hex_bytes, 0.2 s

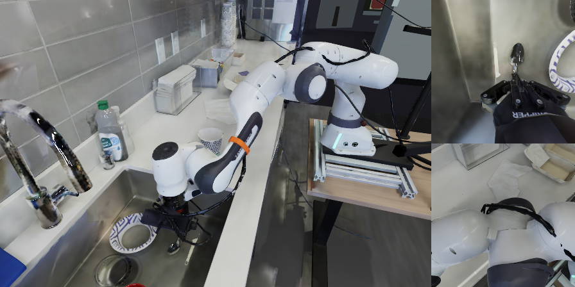R -116 722 515, 4 100 -2, -95 5 30, 7. Camera 742, 0 57 82, 100 0 0

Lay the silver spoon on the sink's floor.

8028067FE8037FE814FFD
